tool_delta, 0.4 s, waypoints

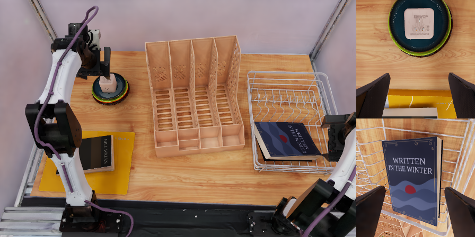R 457 780 388, 25 91 34, -4 36 -93, 84. L -307 774 654, 0 86 52, 100 0 -1, 77. Camera 961, -1 86 52, 100 1 0

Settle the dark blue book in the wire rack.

R500501500501500501500 L492501490499499501501
